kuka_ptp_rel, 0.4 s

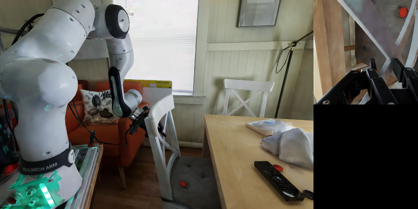R joints 57 44 0 -119 -84 127 68, 419 350 -40, 71 -36 -60, -55 24 -80, 33. Camera 233 -433 419, 18 93 -31, 98 -19 -1

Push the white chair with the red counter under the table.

PTP_REL {A1 -0.73, A2 0.06, A3 0.03, A4 0.35, A5 -1.02, A6 0.61, A7 -0.01}
GRIP(32.7)
